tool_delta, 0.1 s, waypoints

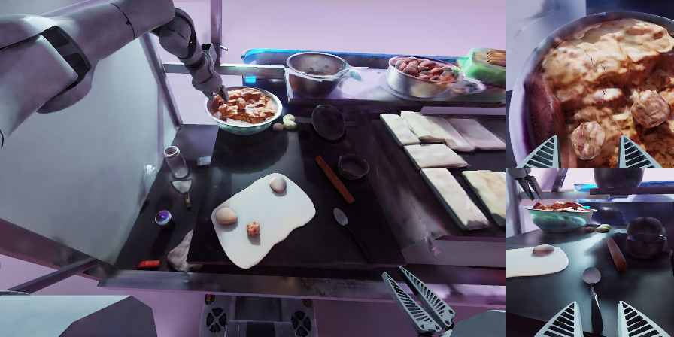R 352 524 90, -30 22 93, 95 0 31, 35. L -142 418 732, 14 84 52, 97 -1 -24, 55. Base. Head 0 50. Camera 580, 0 77 64, 100 0 0

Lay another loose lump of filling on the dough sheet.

R500500500500499500501 L500500501500501500501 B500500500
